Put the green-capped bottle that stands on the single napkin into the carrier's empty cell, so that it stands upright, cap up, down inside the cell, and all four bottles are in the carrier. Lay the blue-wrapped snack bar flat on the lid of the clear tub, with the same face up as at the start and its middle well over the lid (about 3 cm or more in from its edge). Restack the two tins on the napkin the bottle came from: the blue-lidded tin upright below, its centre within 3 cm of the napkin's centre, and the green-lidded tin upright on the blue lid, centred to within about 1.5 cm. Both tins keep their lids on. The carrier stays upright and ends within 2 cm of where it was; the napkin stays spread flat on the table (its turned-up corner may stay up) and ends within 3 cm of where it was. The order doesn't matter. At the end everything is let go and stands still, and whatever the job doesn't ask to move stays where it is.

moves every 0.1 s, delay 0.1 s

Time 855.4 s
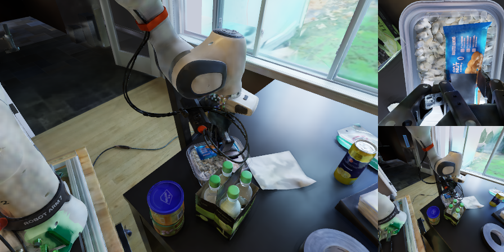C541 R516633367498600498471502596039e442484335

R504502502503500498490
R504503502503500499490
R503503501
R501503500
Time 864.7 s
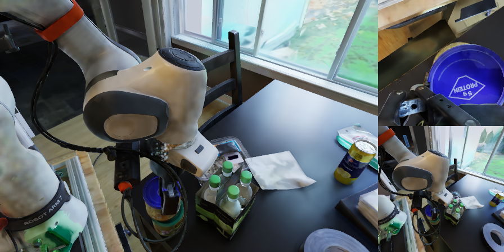C541 R479621321481598497478499598082e407476301

R547417518500502496490
R557425523499502497490
R568442530498502499490
R577456534496502501490
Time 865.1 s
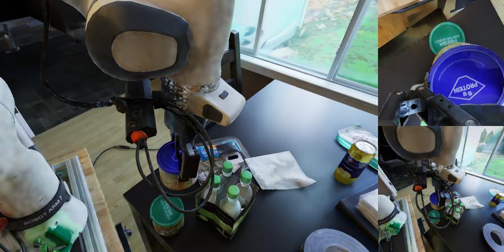C541 R491596326486599501478496598082e397478296

R586475537495501502490
R593489539494501503490
R598506540494501503490
R600518541494500503490
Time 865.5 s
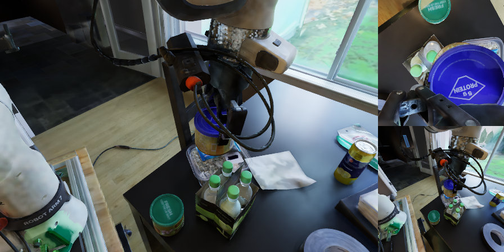C541 R511584337487599502480495598082e411476304

R600532540494500502490
R599541540495500502490
R595555538496499501490
R593565536496499499490
